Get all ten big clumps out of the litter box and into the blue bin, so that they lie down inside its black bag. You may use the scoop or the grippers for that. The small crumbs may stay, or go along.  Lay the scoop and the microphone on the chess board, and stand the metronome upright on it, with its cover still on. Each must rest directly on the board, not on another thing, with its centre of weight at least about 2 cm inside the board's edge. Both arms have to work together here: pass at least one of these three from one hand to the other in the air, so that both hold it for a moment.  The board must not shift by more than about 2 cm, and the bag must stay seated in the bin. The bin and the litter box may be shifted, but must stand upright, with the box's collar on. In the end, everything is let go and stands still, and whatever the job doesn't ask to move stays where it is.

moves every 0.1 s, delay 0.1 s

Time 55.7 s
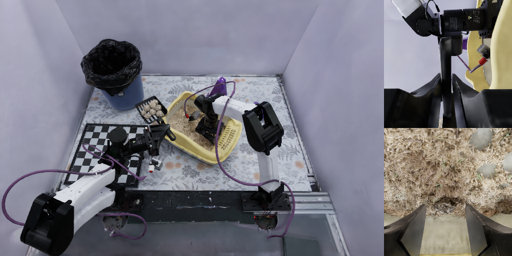C557 R533718375498600500552501585044 L484667357594503533496600502012

R500507500499500500460
R499504500500500500469
R500502500500500500469
R500501500500500500469
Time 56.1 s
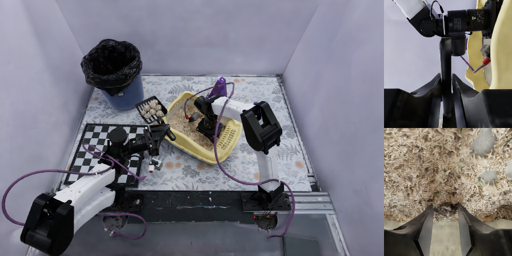C557 R533719375499600500552501585032 L484667357594503533496600502012

R501487498
R502473496498500499490
R496455497500500502490
R490436498502500506490
R478426502507501513490
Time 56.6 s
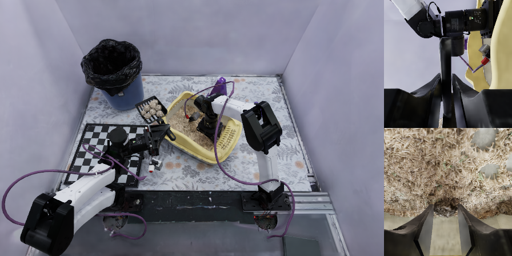C557 R534716375500600498552502585032 L484667357594503533496600502012

R469418502510501519490
R473434500508501517490
R468437500508502519490
R464439498508502521490
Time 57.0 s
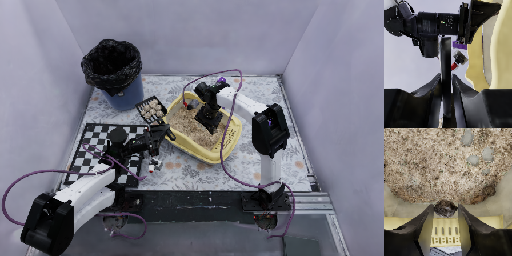C557 R528699378487599506552502585032 L484667357594503533496600502012

R456433499509501524490
R450423499511500527490
R459434498510500523490
R460435496509499523490
